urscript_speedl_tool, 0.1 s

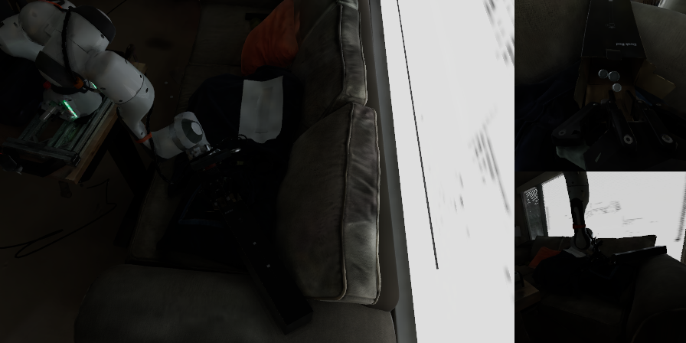R -115 1152 602, 42 49 -77, -87 -5 -50, 22. Camera 1269, 0 84 54, 100 0 0

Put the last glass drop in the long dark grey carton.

speedl(in_tool([0.017, -0.001, 0.029, 0.00, 0.00, 0.00]), a=5)
rq_move(231)
